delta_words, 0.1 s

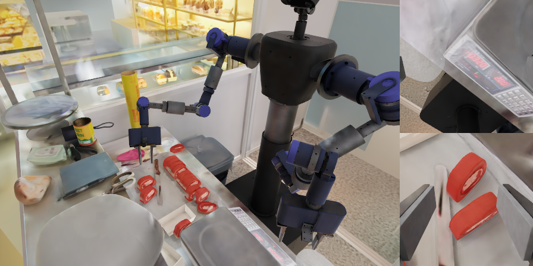R -266 789 904, 9 70 -71, -100 3 -9, 46. L 296 683 419, -2 100 -1, -97 -2 23, 90. Camera 948, 0 56 83, 100 0 0

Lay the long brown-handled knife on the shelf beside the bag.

R right 10 down 37 away 47 tipnear 2 ccw 3 open 1 L tipaway 0
